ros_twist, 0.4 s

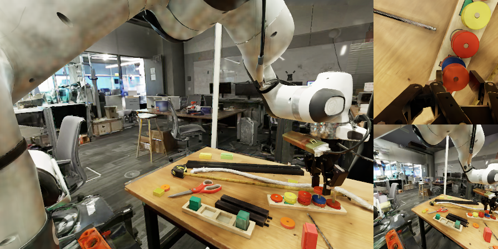R 709 -160 69, 0 0 -100, 57 82 0, 35. Camera 65 -299 395, 62 76 -21, 77 -64 -3

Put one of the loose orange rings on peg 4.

twist: {linear: {x: -0.001, y: 0.000, z: -0.010}, angular: {x: 0.00, y: 0.00, z: 0.00}}
gripper: {position: 0.000}
